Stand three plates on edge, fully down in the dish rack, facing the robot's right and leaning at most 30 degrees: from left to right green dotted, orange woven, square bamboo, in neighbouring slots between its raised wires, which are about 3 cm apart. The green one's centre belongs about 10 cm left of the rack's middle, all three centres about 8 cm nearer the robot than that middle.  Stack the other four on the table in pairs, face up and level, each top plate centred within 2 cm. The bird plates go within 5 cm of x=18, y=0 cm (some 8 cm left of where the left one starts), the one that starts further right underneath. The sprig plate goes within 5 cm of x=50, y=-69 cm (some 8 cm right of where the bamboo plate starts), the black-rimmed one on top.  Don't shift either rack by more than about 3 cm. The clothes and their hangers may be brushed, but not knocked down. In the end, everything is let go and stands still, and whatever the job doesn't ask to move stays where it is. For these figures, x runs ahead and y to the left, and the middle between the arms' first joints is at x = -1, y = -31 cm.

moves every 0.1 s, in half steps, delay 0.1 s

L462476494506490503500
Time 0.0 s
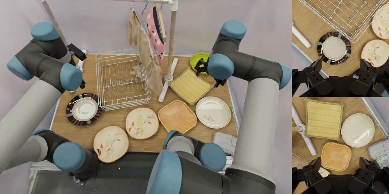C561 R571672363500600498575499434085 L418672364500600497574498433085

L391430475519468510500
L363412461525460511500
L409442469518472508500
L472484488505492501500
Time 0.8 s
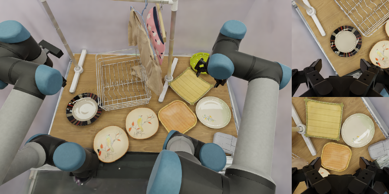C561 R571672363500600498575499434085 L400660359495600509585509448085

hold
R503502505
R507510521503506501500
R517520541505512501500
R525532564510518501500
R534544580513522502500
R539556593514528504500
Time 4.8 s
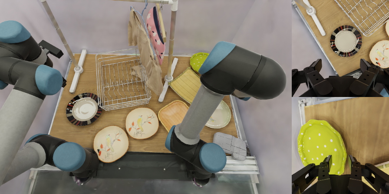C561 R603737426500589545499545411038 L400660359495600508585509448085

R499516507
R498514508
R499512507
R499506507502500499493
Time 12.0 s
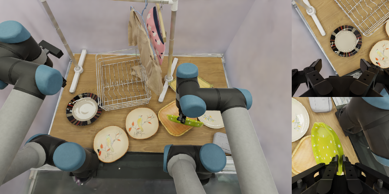C561 R543696323510596472455479413008 L400661359495600508585509448085

hold
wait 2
R489500504503500501492
R456502516511502507492
R406502528523504519492
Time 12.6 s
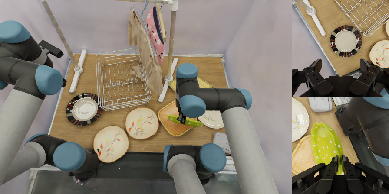C561 R542696323509596473455480413008 L400661359495600508585509448085

R353496533530506533492
R310482523532504544492
R282466497526502554492
R267446462519498563492
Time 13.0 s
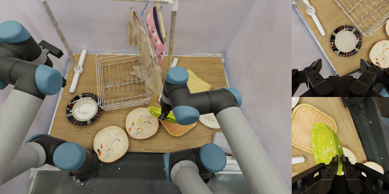C561 R511694328484598493456487411008 L400661359495600508585509448085

R272430423510492566492
R296420393501486562492
R335422380492484555492
R380432391490486543492
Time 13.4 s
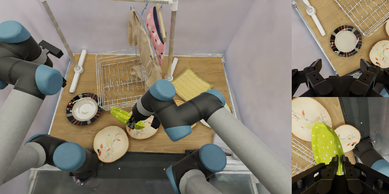C561 R477682315451587495468476408008 L400661359495600508585509448085

R428454421492490526492
R469478462495494512492
R491492489
R497496499
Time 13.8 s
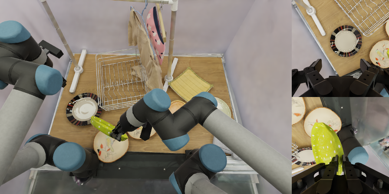C561 R464675302439579488477468408008 L400661359495600508585509448085

R496496498
R497496499
R497496499
hold
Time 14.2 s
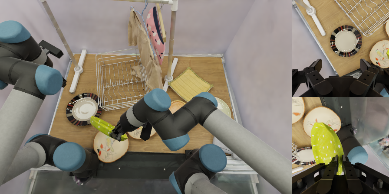C561 R464675302439578487477468408008 L400661359495600508585509448085

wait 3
R498498504
R491498517501506502492
R482496533500512504492
R473496554499518507492
R469498571498522508492
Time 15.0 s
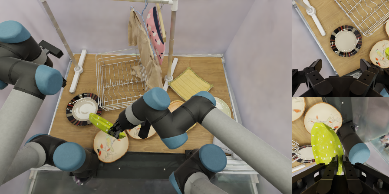C561 R461674307436576491473467410008 L400661359495600508585509448085

R463496585499526510492
R461496593499530514492
R460496603498534517492
R463496609496536518492
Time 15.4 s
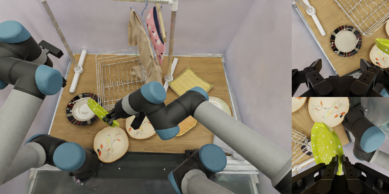C561 R454673323429570503461463416008 L400661359495600508585509448085

R465498612495536519492
R471498611495536524492
R477502612496534525492
R482502607494534526492
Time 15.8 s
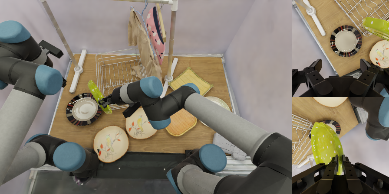C561 R449672341423561516450456426008 L400661359495600508585509448085

R487506599493532525492
R491504590493530525492
R498506582495526524492
R502506572495524524492
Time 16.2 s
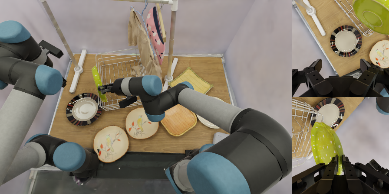C561 R446673358418549529445445438008 L400661359495600508585509448085

R505506562494520522492
R506508552495516519492
R507508540497514515492
R505506529498510513492
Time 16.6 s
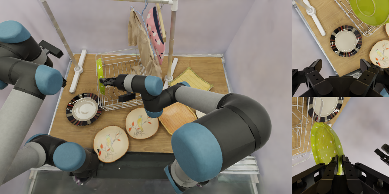C561 R447674370416538539446435447008 L400661359495600508585509448085

R504504519498506508492
R503504510
R502502503
hold
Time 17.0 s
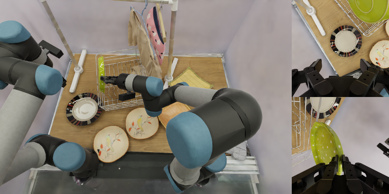C561 R447674372416535540447433448008 L400661359495600508585509448085

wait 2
R504510502
R506518503499500503492
R509528504
R510530501499500505492
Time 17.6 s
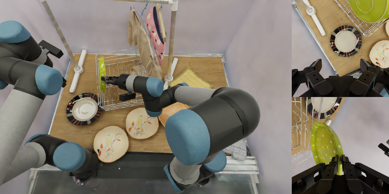C561 R448676372415535540448432448008 L400661359495600508585509448085

R509532500499498505492
R509532500497498506492
R509534500497498506492
R510534501497498506492
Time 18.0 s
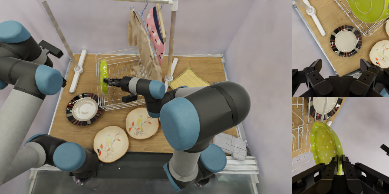C561 R449681373414532540450430449008 L400661359495600508585509448085

R509532500
R509530500498498504492
R511524499
R512522500
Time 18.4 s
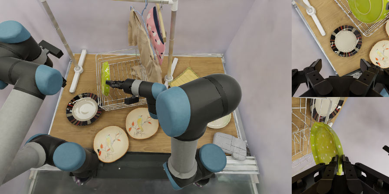C561 R451686373413530539453428449008 L400661359495600508585509448085

R512518500
R511518499
R511518499
R511518499
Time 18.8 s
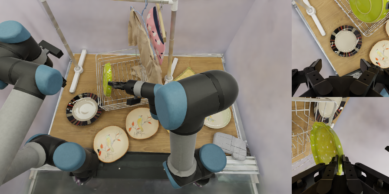C561 R453689374413530538453428449008 L400661359495600508585509448085

R506522499
R503524498501500497492
R494528497501500490492
R485526495503500485492
